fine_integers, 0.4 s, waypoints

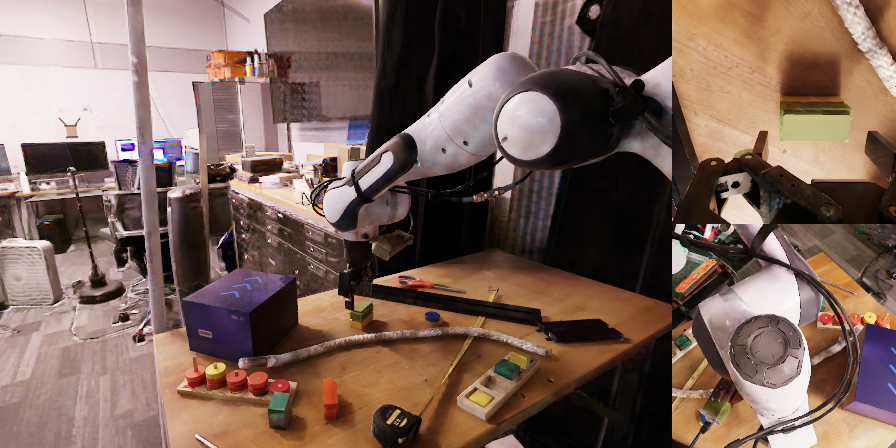R 716 -131 54, 3 0 -100, -26 97 -1, 81. Camera 136 475 469, 71 -66 -25, -69 -73 -2
71584,-13123,5438,-4050,30876,-55,8123

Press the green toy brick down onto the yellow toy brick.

70538,-13275,6326,-10165,29695,29,6756
